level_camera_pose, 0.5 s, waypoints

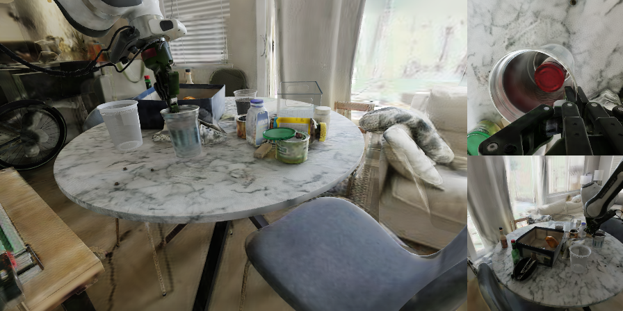R -168 151 606, 21 94 -26, -58 33 75, 7. Camera 289, -2 44 90, 100 5 0
R458538401521594474442533575007

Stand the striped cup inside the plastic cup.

R426499418515597480442524578007
